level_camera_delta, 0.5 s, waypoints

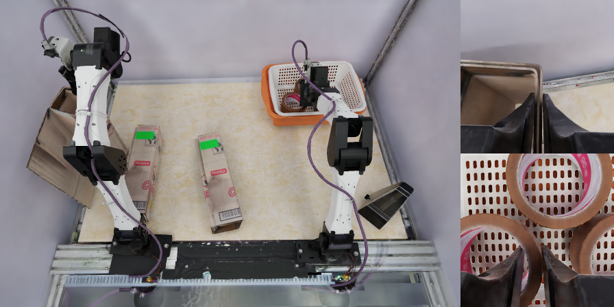R 277 894 745, -2 70 71, 100 0 3, 18. L -474 613 567, -91 38 15, 17 2 99, 7. Camera 961, -2 87 49, 100 3 0

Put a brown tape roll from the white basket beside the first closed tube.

R500495501502500500482 L499497500502499500493
